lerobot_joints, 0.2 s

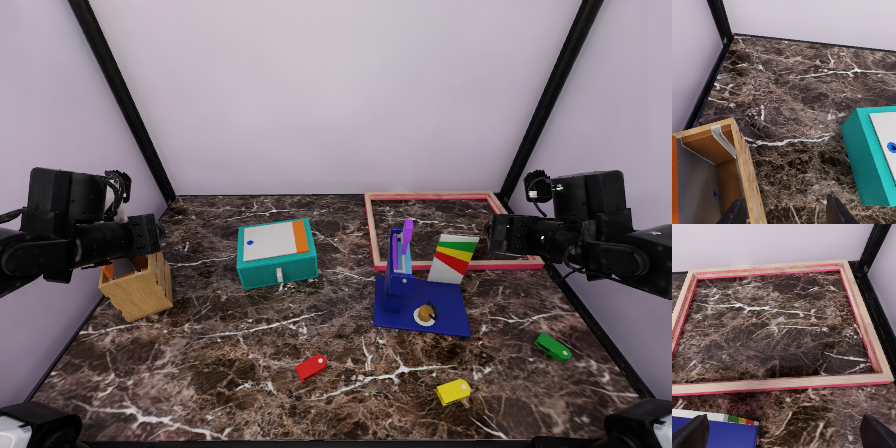R joints 22 62 42 -16 16 13, 337 -343 198, 82 -2 -57, -5 -100 -4, 91. L joints -14 57 44 -24 -16 -16, 321 366 211, 80 8 -59, 14 -99 6, 47. Camera -89 1 581, 76 1 -65, 0 -100 -1
{"right_j1.pos": 21.5, "right_j2.pos": 61.8, "right_j3.pos": 41.8, "right_j4.pos": -15.8, "right_j5.pos": 15.6, "right_j6.pos": 12.8, "right_grip.pos": 100, "left_j1.pos": -14.4, "left_j2.pos": 57.4, "left_j3.pos": 44.4, "left_j4.pos": -24.3, "left_j5.pos": -16.1, "left_j6.pos": -16.3, "left_grip.pos": 51}

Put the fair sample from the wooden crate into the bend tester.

{"right_j1.pos": 21.5, "right_j2.pos": 61.8, "right_j3.pos": 41.8, "right_j4.pos": -15.8, "right_j5.pos": 15.6, "right_j6.pos": 12.8, "right_grip.pos": 100, "left_j1.pos": -5.0, "left_j2.pos": 64.0, "left_j3.pos": 56.3, "left_j4.pos": -41.6, "left_j5.pos": -9.6, "left_j6.pos": -17.7, "left_grip.pos": 33}
